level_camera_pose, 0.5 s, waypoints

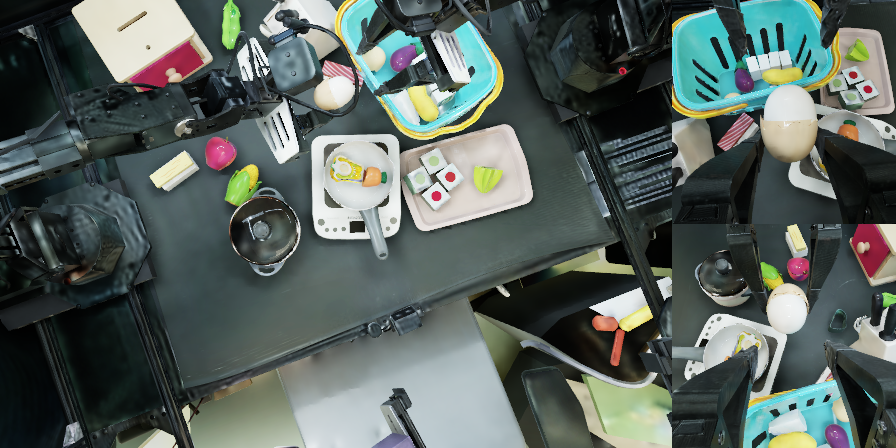R 40 603 240, -72 64 -28, -35 1 94, 51. L -22 643 217, 72 63 28, 36 0 -93, 37. Camera 859, -1 100 7, 100 1 0
R510651310428564472465501594051 L494661304572563528536500407037

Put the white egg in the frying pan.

R502656307428563472465501594051 L494661304572563528536500407000
